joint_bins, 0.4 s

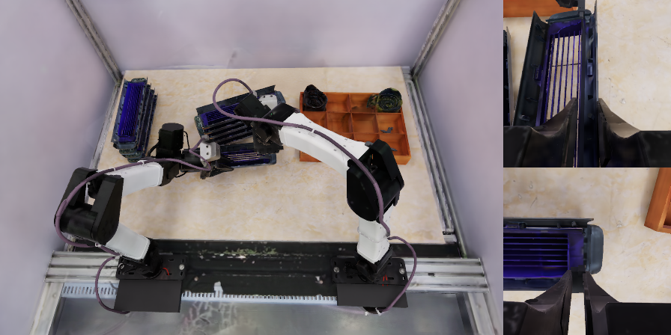R joints 47 107 92 -51 20 37, 319 -24 139, 49 5 -87, 10 -100 0, 11. L joints -15 87 35 14 60 43, 285 86 104, 14 -94 -29, -98 -10 -15, 18. Camera -184 -40 956, 48 6 -88, 3 -100 -6

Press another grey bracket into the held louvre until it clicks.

128 128 128 128 128 128 15 128 127 127 128 127 127 0
